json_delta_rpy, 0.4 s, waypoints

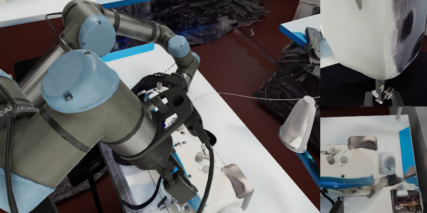R 382 -358 424, 49 -1 -87, -2 -100 0, 88. L 547 96 28, -72 -62 -31, -65 76 0, 26. Camera 213 -643 921, 29 65 -70, 91 -40 0

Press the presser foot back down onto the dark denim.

{"left": {"position": {"x": 25.7, "y": 22.5, "z": 14.3}, "rotation": {"roll": 0.1, "pitch": 0.2, "yaw": 0.0}, "grip": 0.36}}
